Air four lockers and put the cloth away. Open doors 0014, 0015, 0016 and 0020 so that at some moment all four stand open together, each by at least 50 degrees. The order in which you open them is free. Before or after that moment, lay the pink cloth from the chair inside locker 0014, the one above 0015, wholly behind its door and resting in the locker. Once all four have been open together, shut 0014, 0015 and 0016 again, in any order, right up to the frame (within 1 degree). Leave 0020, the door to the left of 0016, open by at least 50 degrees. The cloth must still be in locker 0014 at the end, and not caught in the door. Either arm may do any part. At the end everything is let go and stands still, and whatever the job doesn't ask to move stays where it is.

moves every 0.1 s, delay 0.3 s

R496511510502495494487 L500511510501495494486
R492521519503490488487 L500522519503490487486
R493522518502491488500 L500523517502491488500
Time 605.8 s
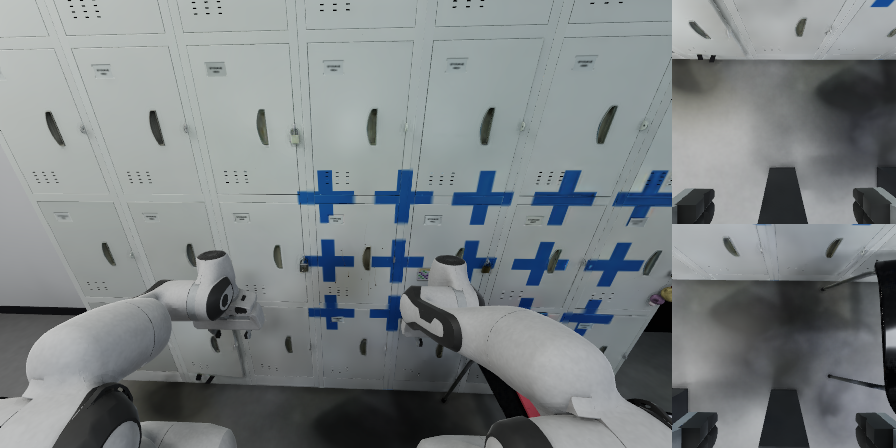C527 R571677401501600498600499496079e567592287 L422676409501600500600499496078e417592294

R491531522501489485491 L498532521501489486493
R491536527502488483488 L500536525501488483488
R494530522502491486500 L501529521500491486500
R492534524502491486493 L500533523500490485493
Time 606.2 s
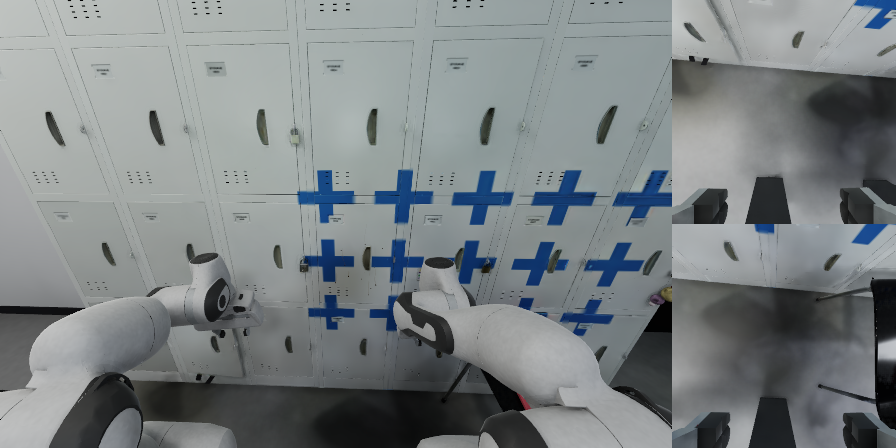C527 R569679405509600503599491503059e566591290 L422679413510599505599490503059e416591297

R493535527503489483487 L501535526501488483487
R496527522502492487500 L501528522501491487495
R493531524502491487495 L499532524501490487495
R492533529503489485488 L500535527502489485488
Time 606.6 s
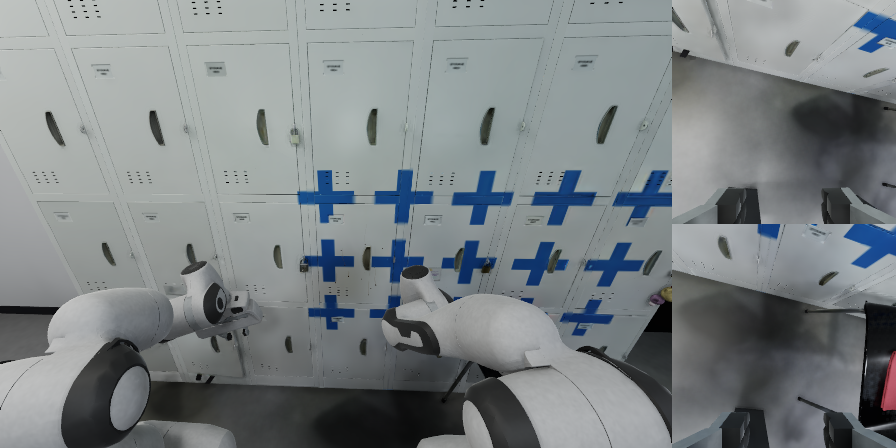C527 R566687411524597508596475514037e564587300 L422686419525596509596474513036e414588306

R494527526503491488500 L500528523501491488500
R490532528503490489495 L499533526501490489496
R489535531503489488490 L500536530502488488490
R490531528503490490500 L501532527503490490500
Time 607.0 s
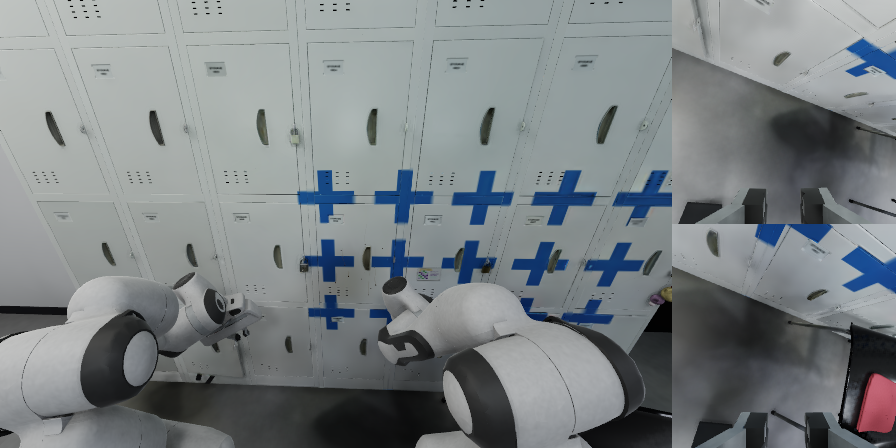C527 R564694417538591515589460523023e561586310 L422694425538591516588459523021e411586317

R487536528503490492500 L500538528503490491500
R485538530504489492494 L501541530503489491494
R486536529505489493494 L501539529503489492494
R484540529505489493500 L501543530504489493500
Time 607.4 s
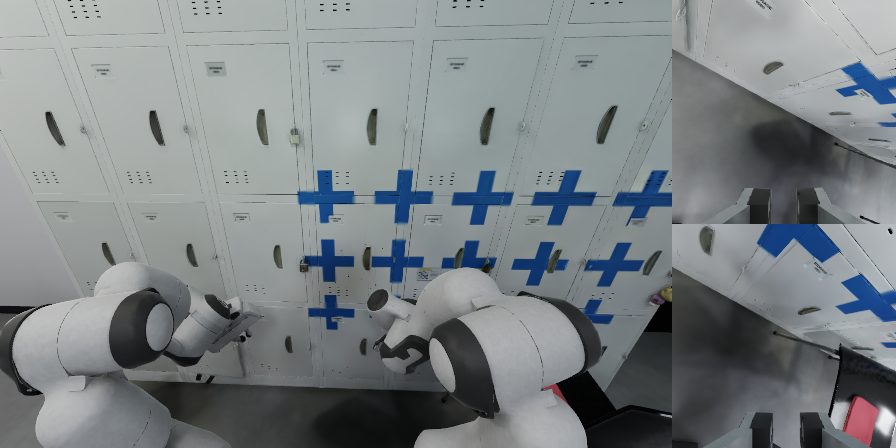C527 R562702424548585523579447531015e560585323 L423702431548584525578446530014e412585330

R485542530505488493500 L503545531504488492500
R485541530505489492500 L504545530505489492500
R484543530506489493493 L505547530505488493495
R481544530506488493493 L506548531506488493495
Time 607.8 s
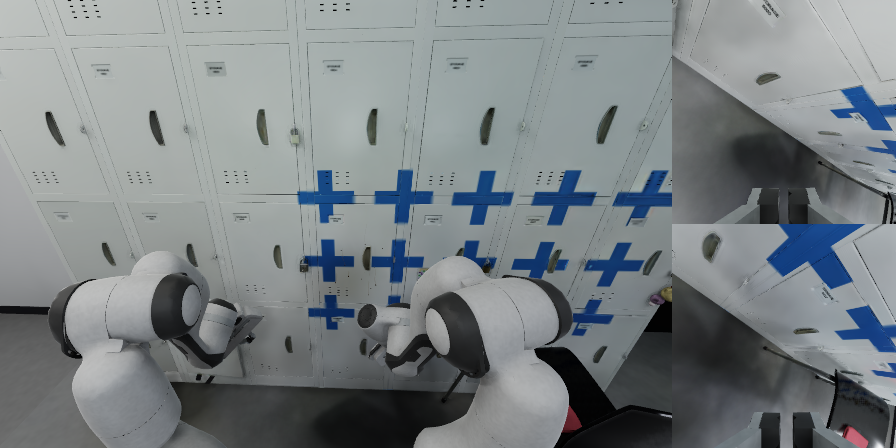C527 R558711430552578535569437537007e563587338 L425711438553577536568436536005e416587345

R480545529507487494500 L508550531506488493500
R479545529507487494500 L509551531506488494500
R481546529508487495500 L509552530506488494500
R482546529508487495500 L509553530507487495500
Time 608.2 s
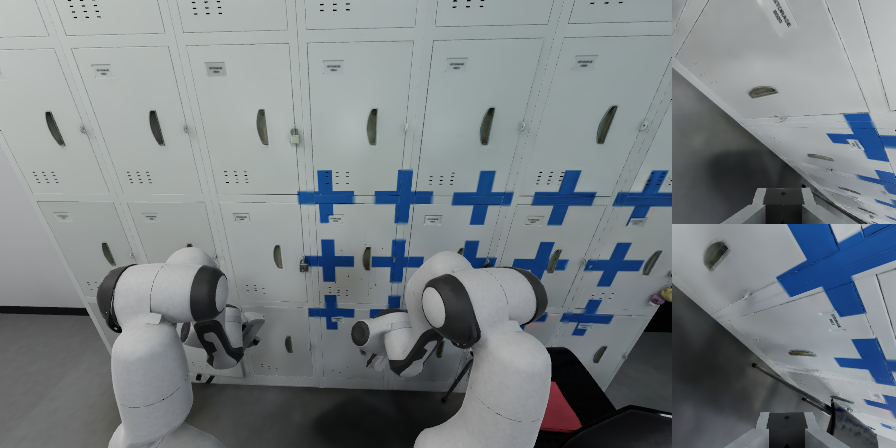C527 R554721438553571547558429541000e565592354 L427722445554569548556428540000e422592361

R487537522506491497500 L505541523505491496500
R487537522506491497500 L504541523505491496500
R486537523507490496500 L504541525506489495500
R484539526508488495500 L505544527508487494500
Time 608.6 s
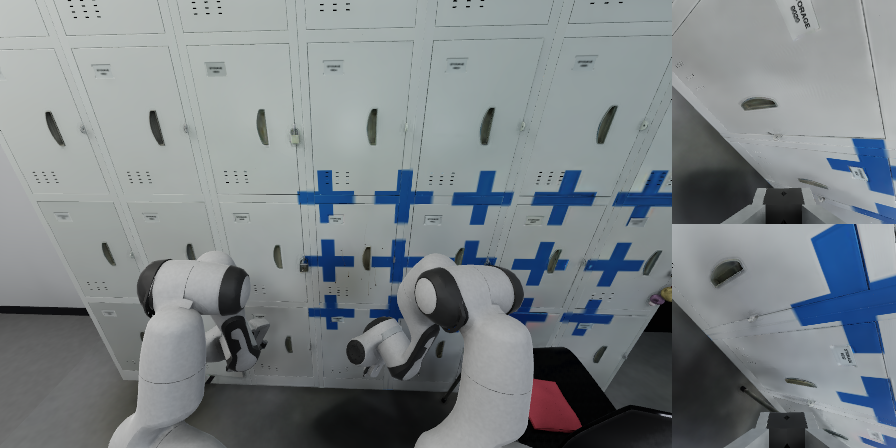C527 R549732444550563559547423543000e566600368 L430735453551562560546421541000e428600374

R486534520506491497500 L505538521506490496500
R485537520506490497500 L505542521506490496500
R485539522507489497500 L505544523507489495500
R484541525509487496500 L506547526508487494500
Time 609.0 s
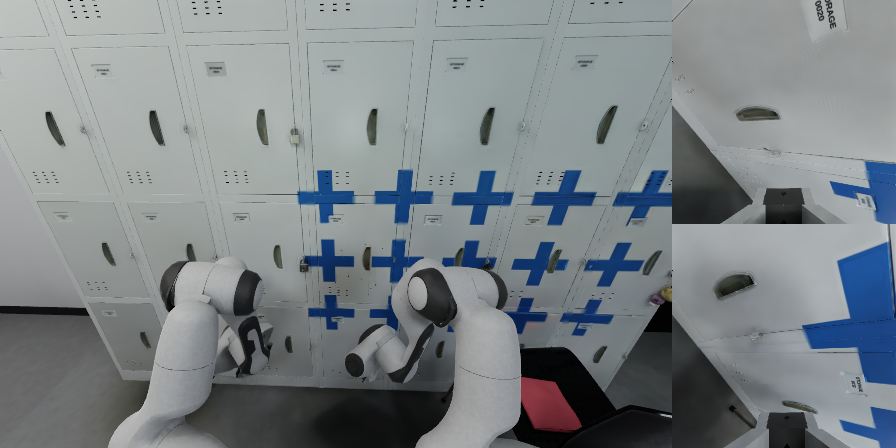C527 R546740450546557568539418543000e565608377 L433744459547555569537417541000e431609384

R488535520507490497500 L504540521506490496500
R486538520507490497500 L504542522506490496500
R485538522507489496500 L504543524507489495500e490545528
R483541525508487496500 L506546526508487494500e484549529
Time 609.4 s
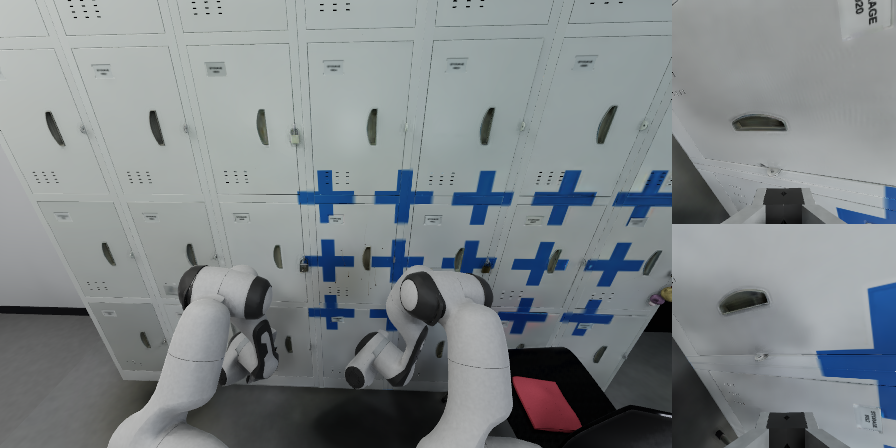C527 R542749455540551576531414541000e563616384 L436754464542548577528412539000e434619392

R486534520507490497500 L503538521506490496500
R486537520507490497500 L502541522506489496500
R485538521508489496500 L502542524507488495500e431551525
R483541524509487496500 L504544528509485494500e413562523
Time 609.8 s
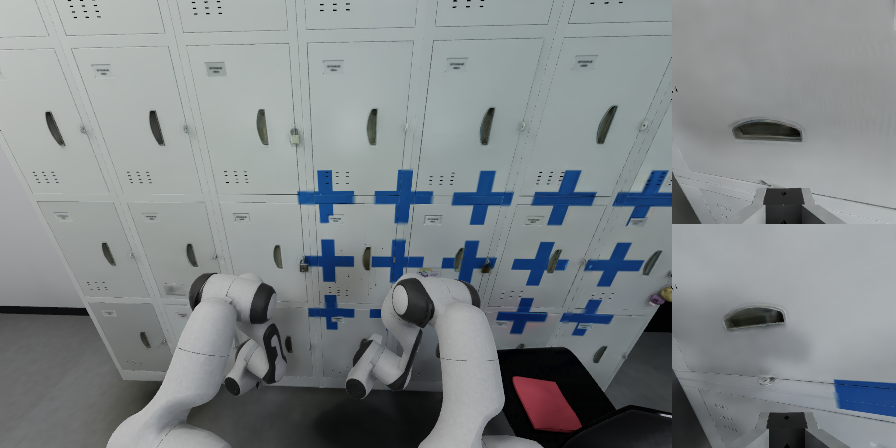C527 R538758461533545583522411539000e560626391 L439765470535541584520409536000e433630399

R486535519507490497500 L498535525508487495500
R486537520507489497500 L494529534506488496500
R484538523508488497500e474546509 L497524540504492497500e471546508
R484539525509487496500e470548506 L505519545503495498500e485541506
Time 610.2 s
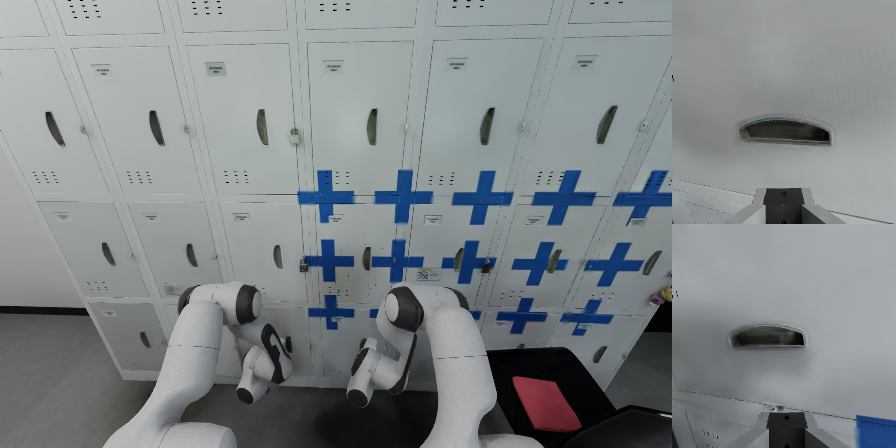C527 R534766466525538589514408535000e557636395 L442775475530535589513406532000e420641405

R486533521508489497500 L508515537502497498500
R487526523506492498500 L505512524
R491518524504494500500 L501511512
R495512526503496500500e482521499 L499510504e481516499
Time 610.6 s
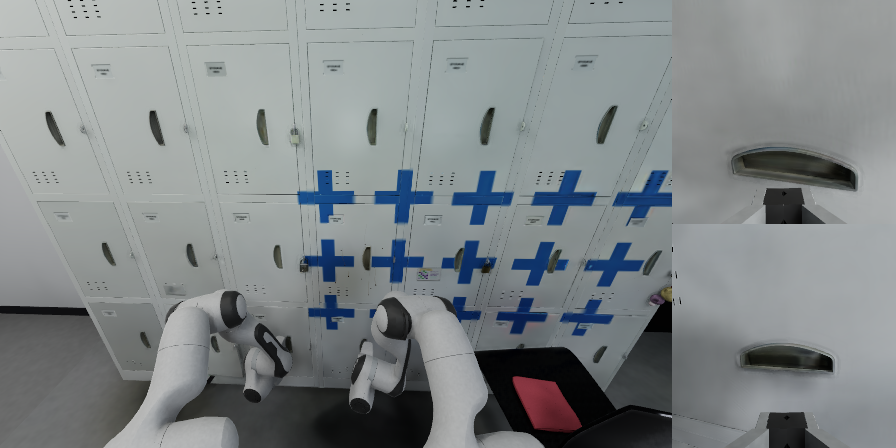C527 R531775471517532593506405531000e552646398 L441779485523530593508405529000e408652407

R497510524502497500500e481517497 L498509501e478514498
R496509520501497500500 L498507501
R494509515501497501500 L497507502
R496510512 L498506502
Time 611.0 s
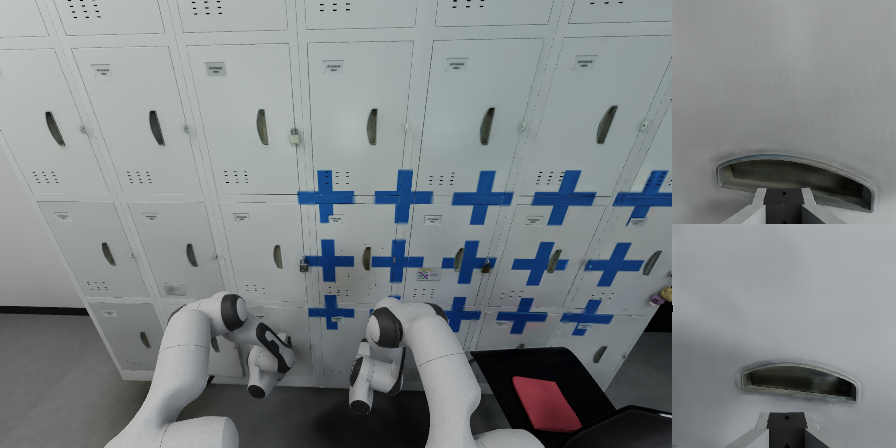C527 R529780477514528595503404527000e548653398 L442781489523529593507404528000e408655408

R498511511e483514496 L501505501
R500511511e481515496 L503503500e490507499
R499510511 L504501500e491504498
R497509508
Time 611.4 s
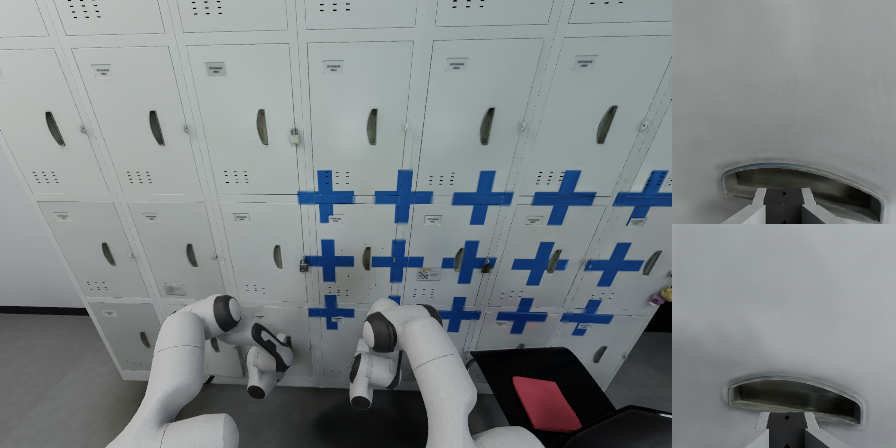C527 R528780482511526596502404526000e544655397 L440782489522529593506404528000e403658407

R497508505
R499509503 L498499499
R501508502
R501508501
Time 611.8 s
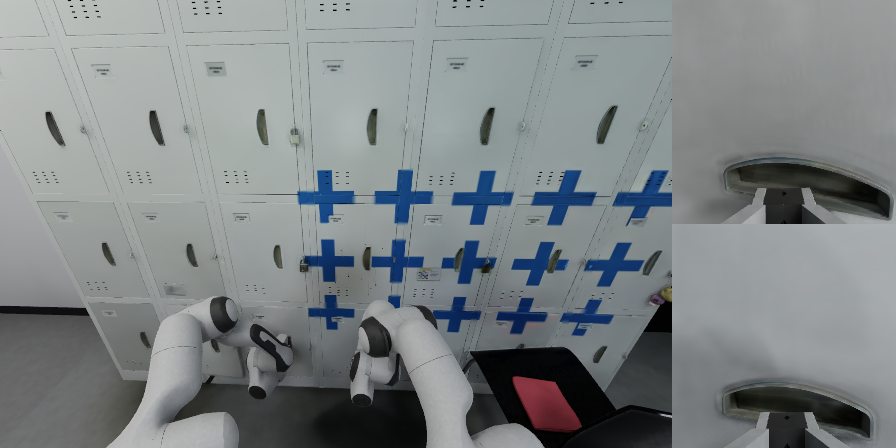C527 R528780484510526596502403526000e541657397 L442783490522529593506404528000e401660407

R501508501
R500506501
R500505501
R499502500
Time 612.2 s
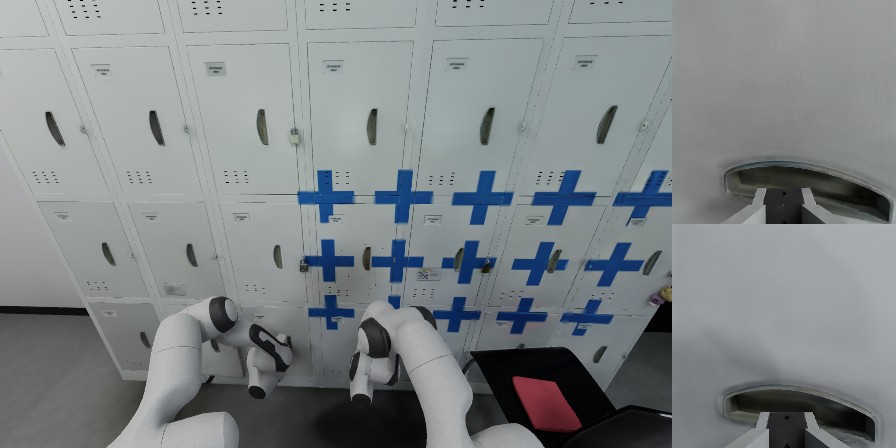C527 R528781485510526596502404526000e541658397 L441783490522529593506404528000e401660407

R500501500
hold
hold
hold
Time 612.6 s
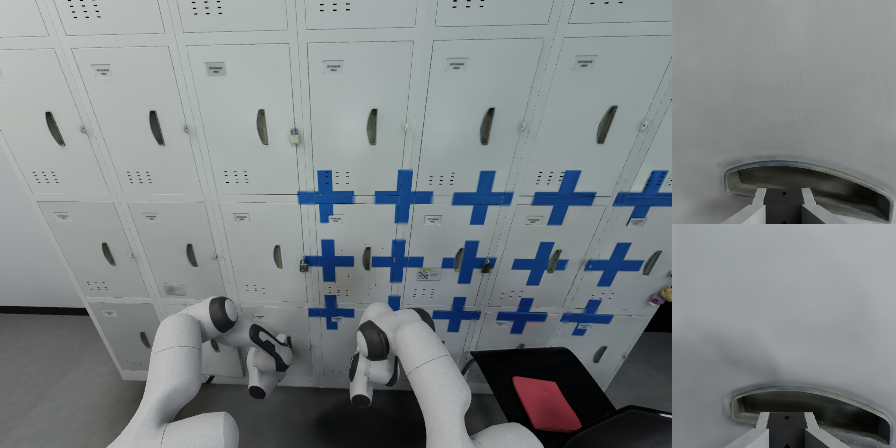C527 R528783485510527596503404526000e540659397 L441783490522529593506404528000e401660407

hold
R500498507500499500500 L500498505
R500497513 L499498509500499500500
R500497513 L499498511
R500499514e493507498 L499498514
R500501513e491509497 L499499516
R500502512 L499500516
R498503508 L500501513
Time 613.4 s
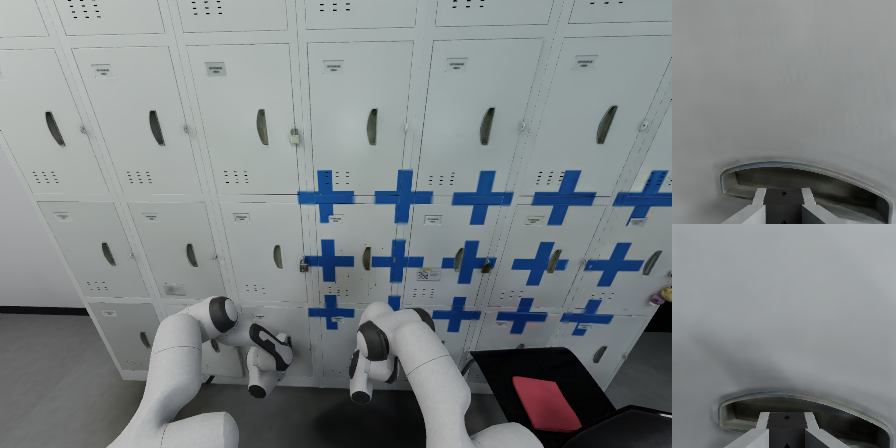C527 R528782488510527596504404526000e540659396 L441782491522529593506404528000e401660407

R498504506 L501503511
R500504506 L502504510e500510501
R502503504e491507497 L504505509e500510501
R504503503e490506496 L504505508
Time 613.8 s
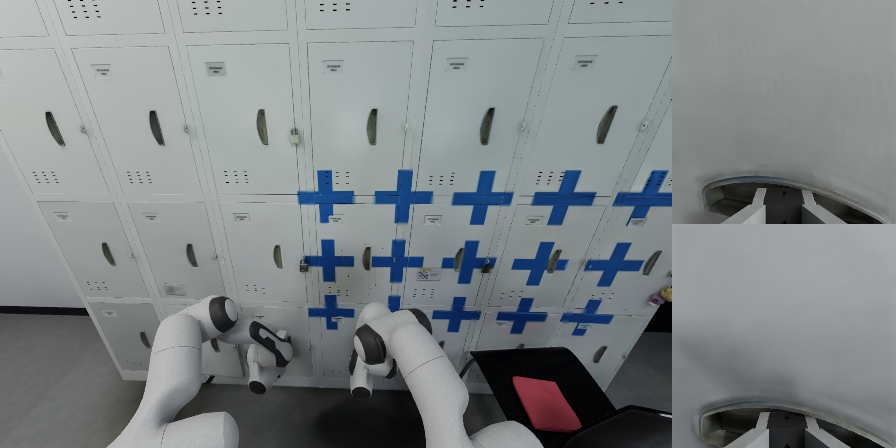C527 R528781491510527596503404526000e538661396 L441781494522529593507404528000e401660407

R505502501 L504506506
R505502499 L504506505
R505502499 L503506504
R504502499 L502505504
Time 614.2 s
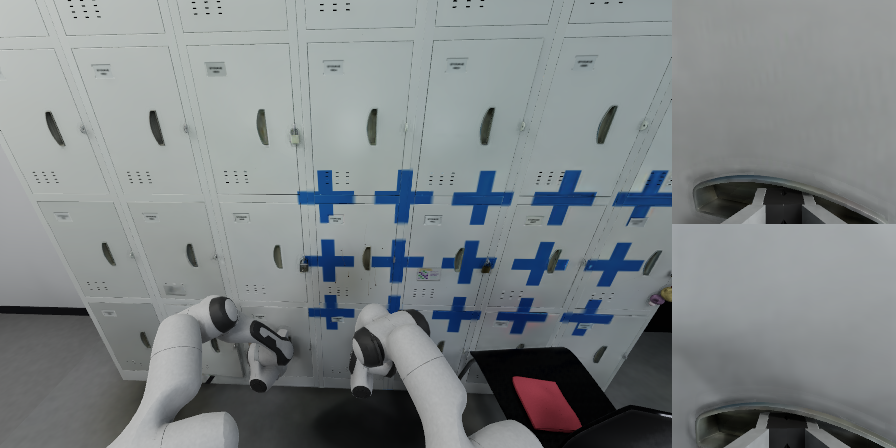C527 R529782492510527596503404527000e537662395 L442781495522529593507404528000e401660407

R503502499 L501505505
R502502499 L501505505
R502502499 L501505505
R502502499 L501505505
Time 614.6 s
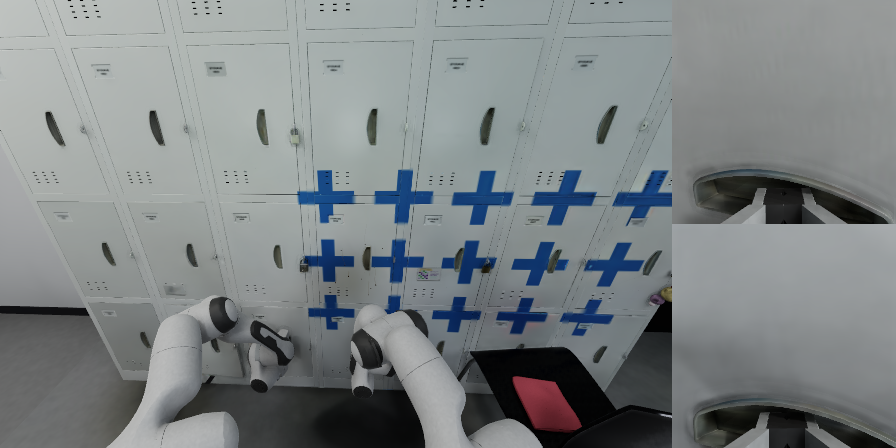C527 R529782492510526596503404526000e536662395 L443781495522529593507404528000e401660407

R502502499 L501505504
R502501499 L501504503
L500503502
hold
hold
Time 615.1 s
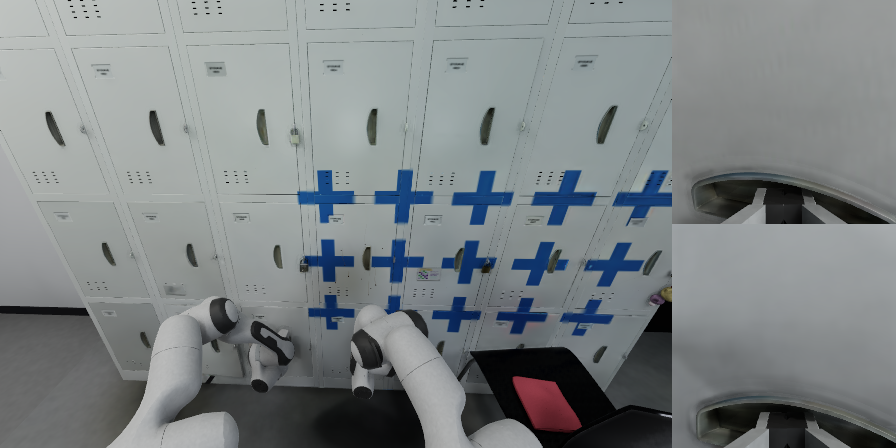C527 R529782492510527596503404526000e536662395 L443782495522529593506404528000e401661407

hold
hold
R503500499 L502499500
R505500499 L504499500
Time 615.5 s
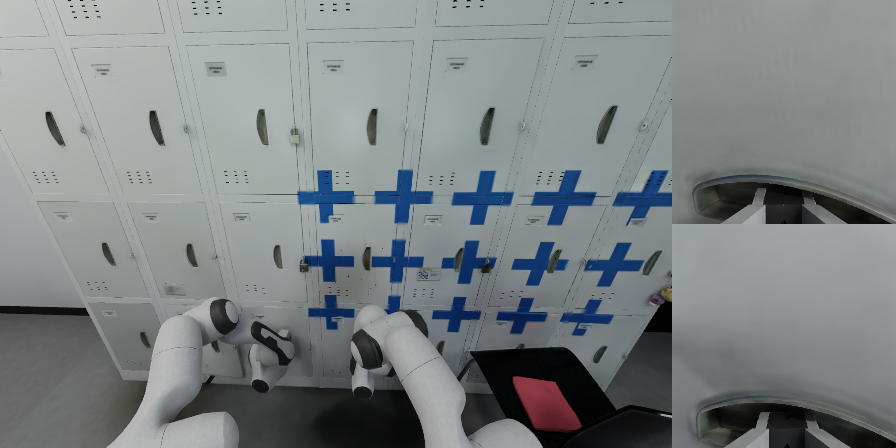C527 R529782492510527596503404526000e536662395 L443782496522529593506404528000e401662407

R509500499 L508499499
R512500499 L511499499
R514500498e494500497 L513499498
R516500496500501499500e492499497 L515499496500502500500
R516500491500504499500 L515499491500506500500
